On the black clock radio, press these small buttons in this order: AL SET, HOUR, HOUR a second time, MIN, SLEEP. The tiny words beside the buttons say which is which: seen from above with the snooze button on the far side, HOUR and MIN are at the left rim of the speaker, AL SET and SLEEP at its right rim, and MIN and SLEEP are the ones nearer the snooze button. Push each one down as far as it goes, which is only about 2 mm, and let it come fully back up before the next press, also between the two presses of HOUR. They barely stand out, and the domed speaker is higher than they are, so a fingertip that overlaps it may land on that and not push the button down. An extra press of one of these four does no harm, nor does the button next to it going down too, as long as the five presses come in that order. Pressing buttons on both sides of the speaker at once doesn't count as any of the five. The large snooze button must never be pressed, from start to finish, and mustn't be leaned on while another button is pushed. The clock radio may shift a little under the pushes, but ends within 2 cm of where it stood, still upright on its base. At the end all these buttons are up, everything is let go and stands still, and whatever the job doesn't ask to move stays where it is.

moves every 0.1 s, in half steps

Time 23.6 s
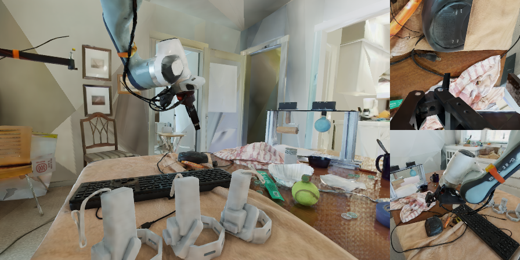C505 R502513457530585543479462590072e429408342

R480496462492502502515
R483496466492502502507
R483494467494502502500
R485492471
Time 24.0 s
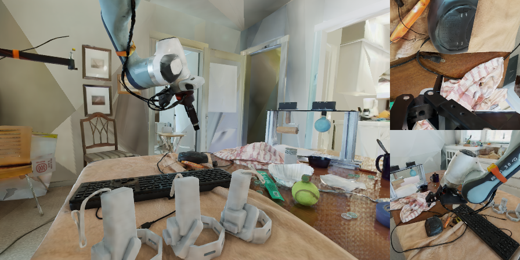C505 R501513454530586541479463591084e428407341

R487492479
R491496486
R496500495
hold
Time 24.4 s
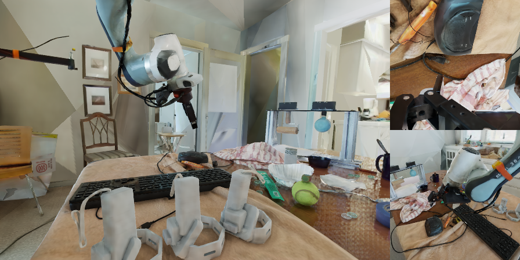C505 R499512451529587540480465591084e427405339

R504504505
R504504505
R504502507
R504502507
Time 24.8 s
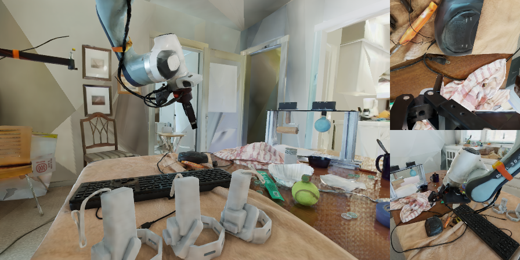C505 R499512451529587540480464591084e427405339

R504502507
R504502507
R504502507
R504502507
R504502507
R504502507
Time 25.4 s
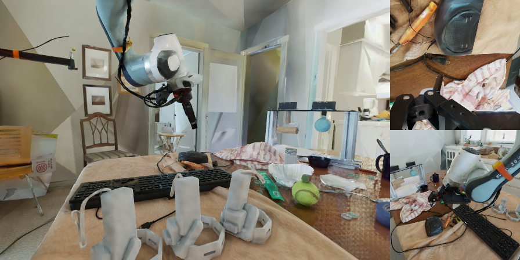C505 R499512451530587540480464591084e427405339

R504502505
R504502505
hold
hold
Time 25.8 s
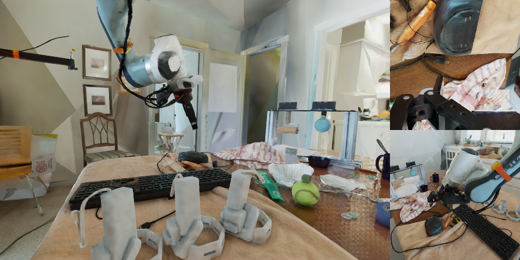C505 R500512452530587540480464591084e427406340

hold
hold
hold
hold
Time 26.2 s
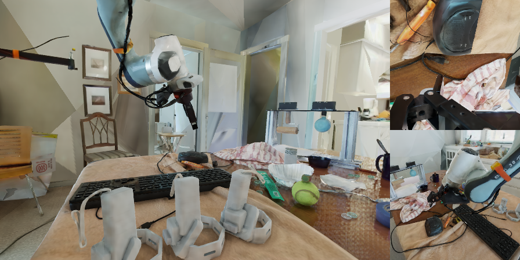C505 R500512452530587540480464591084e427406340

hold
hold
hold
hold
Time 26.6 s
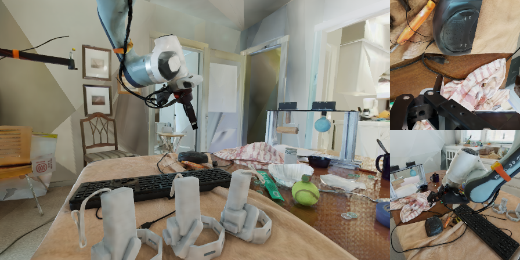C505 R500512452530587540480464591084e427406340

hold
hold
hold
hold
